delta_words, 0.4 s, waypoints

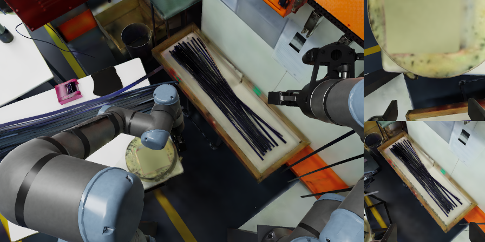R 248 559 274, 1 88 47, 100 2 -5, 88. L -53 992 301, 7 98 -18, -35 19 92, 87. Camera 1072, -4 93 36, 100 4 0

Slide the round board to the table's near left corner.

L right 1 down 6 near 4 tipaway 0 open 1
